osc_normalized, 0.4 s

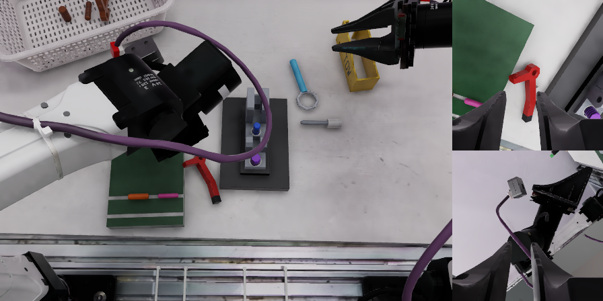R 330 -134 250, 21 90 -38, -67 -15 -73, 18. L 240 99 118, 45 14 -88, 47 -87 11, 30. Camera -3 17 690, 36 1 -93, 1 -100 -1

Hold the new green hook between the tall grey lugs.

[0.000, 0.000, 0.000, 0.000, 0.000, 0.000, 0.57, 0.011, 0.257, 0.024, -0.086, 0.068, 0.277, 0.28]
